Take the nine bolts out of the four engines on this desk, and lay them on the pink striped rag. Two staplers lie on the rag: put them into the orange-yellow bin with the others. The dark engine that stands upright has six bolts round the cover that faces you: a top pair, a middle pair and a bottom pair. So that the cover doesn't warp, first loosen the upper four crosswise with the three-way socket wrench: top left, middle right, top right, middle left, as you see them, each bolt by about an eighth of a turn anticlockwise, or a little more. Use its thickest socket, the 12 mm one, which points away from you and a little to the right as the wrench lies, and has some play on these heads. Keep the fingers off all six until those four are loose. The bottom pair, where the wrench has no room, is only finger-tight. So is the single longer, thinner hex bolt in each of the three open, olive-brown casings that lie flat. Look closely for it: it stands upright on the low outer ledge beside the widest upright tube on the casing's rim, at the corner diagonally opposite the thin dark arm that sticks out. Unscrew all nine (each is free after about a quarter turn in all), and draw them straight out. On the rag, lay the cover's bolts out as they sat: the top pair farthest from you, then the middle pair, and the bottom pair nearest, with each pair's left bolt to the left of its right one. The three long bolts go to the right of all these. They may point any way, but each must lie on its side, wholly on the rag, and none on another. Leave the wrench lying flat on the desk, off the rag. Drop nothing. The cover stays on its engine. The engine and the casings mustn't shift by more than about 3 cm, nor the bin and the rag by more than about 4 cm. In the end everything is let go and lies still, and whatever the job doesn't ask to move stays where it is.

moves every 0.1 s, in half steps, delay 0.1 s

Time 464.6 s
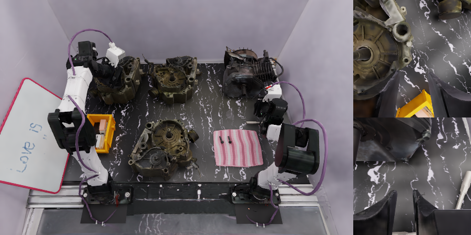C559 R604717404508534594600497492024 L435688411543574552577500436040

R532470551519498496500
R522470545518496494500
R517474544516496495500
R515480537512496497500
R514482531510496497500
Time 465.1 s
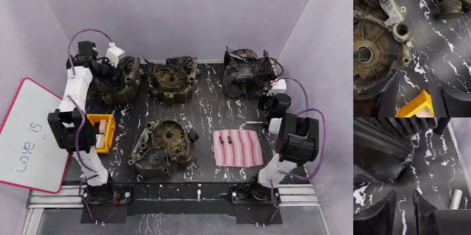C559 R608715411510529595600496491024 L435688411543574552577500436040

R513482525510496497500
R509484523510496497500
R506488522508496498500
R504488523506496499500
R504486523506496499500
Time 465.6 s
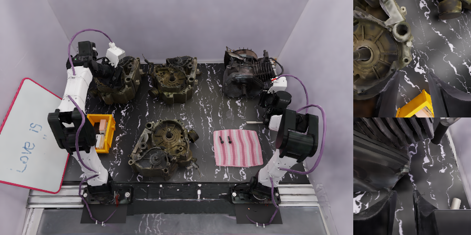C559 R610715415510527596599496491024 L435688411543574552577500436040

R503486517506496499500
R502492511504496500500
R500498504
R499496505
R499496505
R499496505
R499494505
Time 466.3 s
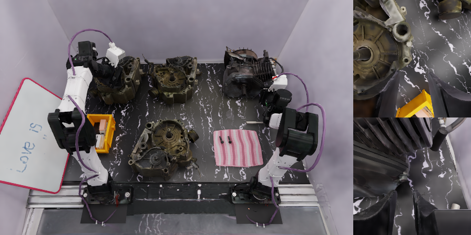C559 R610714416510526596599496491024 L435688411543574552577500436040

R500492504
R502492503
R504494502
R503496501
hold
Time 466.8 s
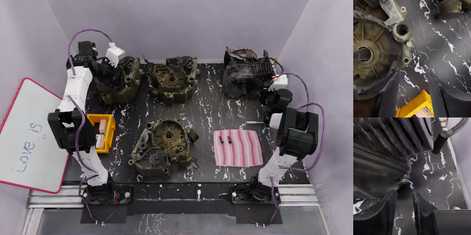C559 R610713417508525597600496492024 L435688411543574552577500436040

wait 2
R499502503
R500502504
R499502510
R499502514
R499502517499502498500
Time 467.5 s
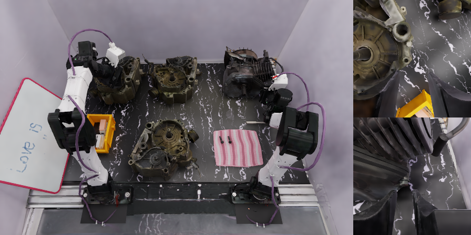C559 R610712418508524597600496493024 L435688411543574552577500436040

R499504517
R498508513
R494508510
R494508506
R493508504
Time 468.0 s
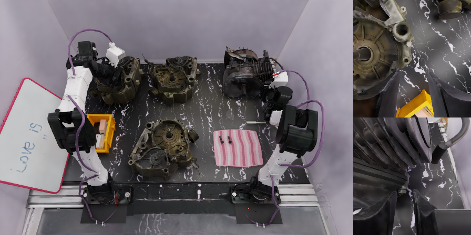C559 R611712421508523597600495493024 L435688411543574552577500436040

R496510500
R495512499
R495512499
R495510499
R495510499
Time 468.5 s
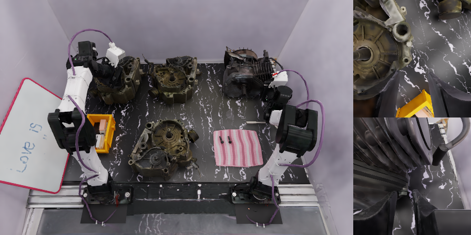C559 R610712421508523597600495493024 L435688411543574552577500436040

R499510498
R501508497
R501506497
R501504497
hold
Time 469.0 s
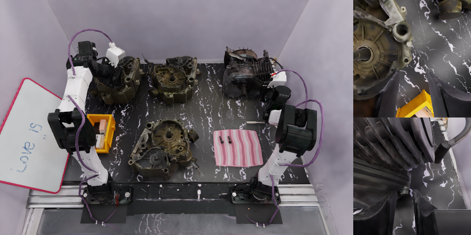C559 R610713421509525596600495491024 L435688411543574552577500436040

hold
hold
R500498500500500500476
R500500500500500500476
R500498500500500500485
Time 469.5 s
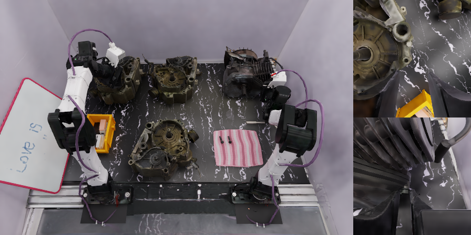C559 R610713421509525596600495492010 L435688411543574552577500436040

R500498500500502500491
R500498500500502500491
R500498500500502500491
R500498500501502490491
R500498500499502479491
R497500499498502466491
R497500499498502453491
R497500499497502444491
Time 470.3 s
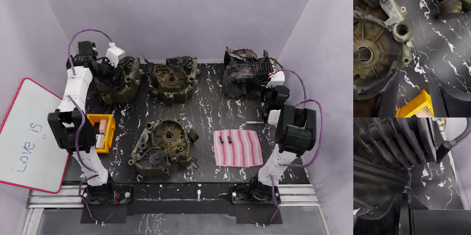C559 R610713421512525596599486491010 L435688411543574552577500436040

R497500499497500439491
R499500498497500439491
R499500498498500438491
R499502494498500438491
R498502492498500438491
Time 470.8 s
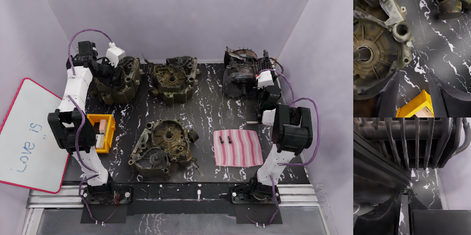C559 R610713421521523595588453492010 L435688411543574552577500436040

R499502491497498444491
R498504489498498450491
R500502488498498466491
R499502487501498478491
R500502484501498490491
